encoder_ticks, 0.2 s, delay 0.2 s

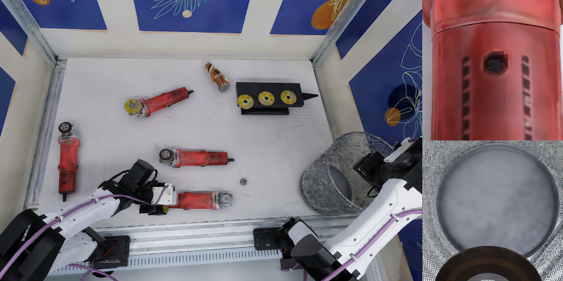R joints -49 66 88 -87 0 3, 143 -473 293, 27 -29 -92, -78 -63 -3, 43. L joints -38 77 24 -13 30 49, 141 90 26, -3 -60 -80, -100 5 0, 49. Camera -18 23 925, 39 -10 -91, -6 -99 9
1489,2801,3045,1053,2046,2080,43,1621,2923,2321,1898,2392,2611,49

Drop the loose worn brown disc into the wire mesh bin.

1477,2866,2861,1113,2052,2062,37,1621,2923,2321,1898,2392,2611,6
